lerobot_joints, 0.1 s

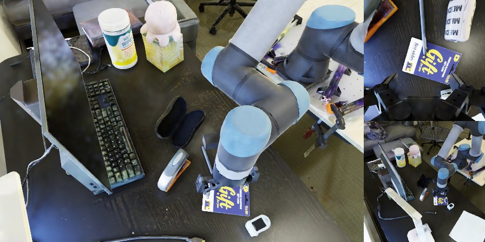R joints -173 -65 109 -134 -90 119, 539 202 98, 0 0 -100, -93 37 0, 85. Camera 737 329 718, -29 -48 -82, -84 54 -2
{"j1.pos": -173.0, "j2.pos": -65.3, "j3.pos": 109.4, "j4.pos": -134.3, "j5.pos": -90.0, "j6.pos": 118.7, "grip.pos": 100}

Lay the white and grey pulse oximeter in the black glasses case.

{"j1.pos": -162.2, "j2.pos": -62.2, "j3.pos": 107.8, "j4.pos": -135.7, "j5.pos": -89.9, "j6.pos": 116.8, "grip.pos": 100}
